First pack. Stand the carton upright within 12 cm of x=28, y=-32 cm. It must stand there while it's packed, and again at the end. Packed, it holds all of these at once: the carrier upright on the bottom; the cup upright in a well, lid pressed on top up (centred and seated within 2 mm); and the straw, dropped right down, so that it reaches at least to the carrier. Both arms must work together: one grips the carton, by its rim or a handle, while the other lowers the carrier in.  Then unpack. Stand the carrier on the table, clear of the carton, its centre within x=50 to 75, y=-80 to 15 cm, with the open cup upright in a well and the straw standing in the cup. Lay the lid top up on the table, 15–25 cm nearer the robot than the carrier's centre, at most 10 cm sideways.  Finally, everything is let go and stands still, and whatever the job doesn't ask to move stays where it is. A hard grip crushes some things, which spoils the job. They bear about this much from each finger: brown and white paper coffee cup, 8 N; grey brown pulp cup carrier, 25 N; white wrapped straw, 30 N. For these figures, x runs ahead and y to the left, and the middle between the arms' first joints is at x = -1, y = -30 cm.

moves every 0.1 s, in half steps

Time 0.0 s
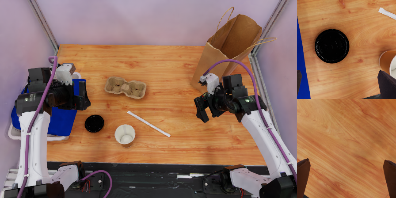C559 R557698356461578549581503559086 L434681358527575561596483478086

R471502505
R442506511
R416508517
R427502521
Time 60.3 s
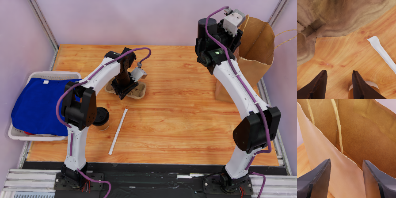C559 R586650408581510558559496419039 L468723389506600506556502417029

L475474538500564504500
L475472538500562504500
L475472538499562503511
L477472538499562503511
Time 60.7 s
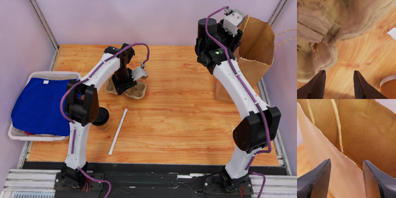C559 R586650408581510558559496419039 L466723396507600504531502405035

L475474534497564504508
L474474532497564504500
L476474531497560504500
L476474527497554504500
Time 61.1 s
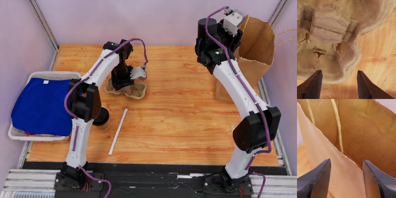C559 R586650408581510558559496419039 L464722402507600502505502400039

L478476521497548504500
L481476511497534504500
L483478507497530504500
L483476507498526501500
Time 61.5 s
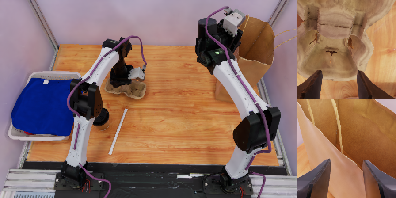C559 R586650408581510558559496419039 L463721405506600500488501401039

L482476512498528501500
L481476515498528501500
L482478512499526503500
L483480502496518502500
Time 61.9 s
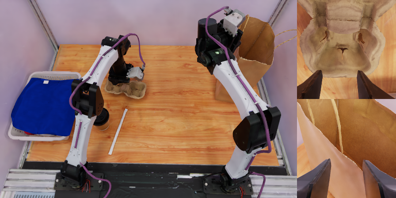C559 R586650408581510558559496419039 L462721408506600500478501402039

L485480494496512502500
L487478493498508501500
L487480493
L488480495
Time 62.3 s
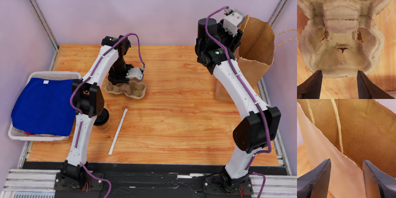C559 R586650408581510558559496419039 L461721408505600499475500403039

L488480495
L488480495
L493482499
L498484501
